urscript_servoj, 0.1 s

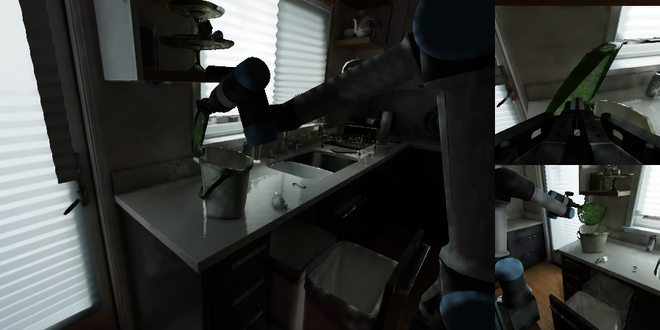R joints -167 -74 101 -184 -108 7, 690 216 400, 92 -10 -37, -11 -99 0, 1. Camera -34 624 479, 75 -59 -30, -62 -79 3
servoj([-2.9209, -1.2974, 1.7648, -3.2067, -1.8762, 0.1259])
rq_move(251)

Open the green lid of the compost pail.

servoj([-2.9418, -1.3821, 1.8093, -3.1702, -1.8561, 0.1182])
rq_move(254)
